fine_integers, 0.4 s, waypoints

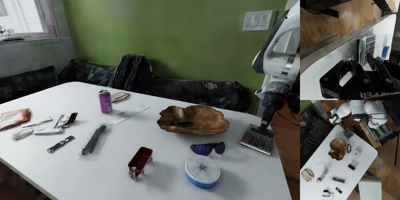R 369 -129 26, -9 74 -66, -7 66 75, 32. Camera 253 569 431, 71 -57 -43, -64 -77 -3
36861,-12915,2584,1654,-28116,-12612,3244

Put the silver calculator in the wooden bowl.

36937,-12046,2842,1733,-28217,-12527,42
